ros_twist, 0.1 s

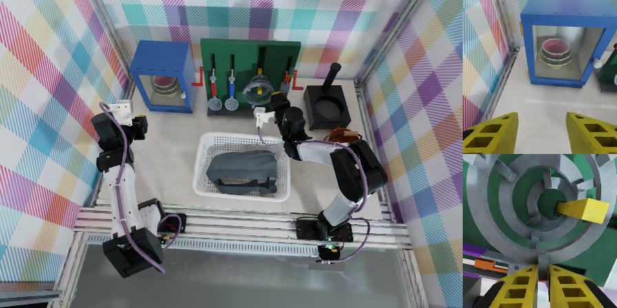R 451 -110 217, 97 22 -5, -1 26 97, 8. L 297 385 251, 90 8 -42, 9 -100 0, 43. Camera -182 30 944, 46 2 -89, 5 -100 0

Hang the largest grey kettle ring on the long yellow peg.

right_twist: {linear: {x: 0.000, y: 0.000, z: 0.000}, angular: {x: 0.00, y: 0.00, z: 0.00}}
right_gripper: {position: 0.000}
left_twist: {linear: {x: 0.000, y: 0.000, z: 0.000}, angular: {x: 0.00, y: 0.00, z: 0.00}}
left_gripper: {position: 0.044}
